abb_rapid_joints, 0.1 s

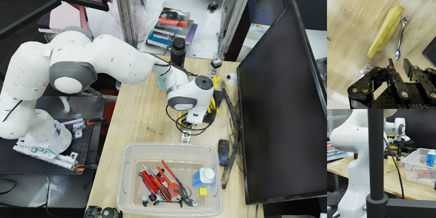R joints 9 39 -3 -97 3 137 64, 671 74 41, -1 -1 -100, 88 48 -2, 27. Camera 530 -382 977, -1 50 -86, 100 1 0
MoveAbsJ [9.5,39.2,-3.1,-97.2,2.8,137.2,64.2], vmax, fine, tool0;
g_MoveTo 27.3;

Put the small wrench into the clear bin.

MoveAbsJ [9.1,41.1,-2.5,-96.3,3.1,138.4,62.8], vmax, fine, tool0;
g_MoveTo 27.2;
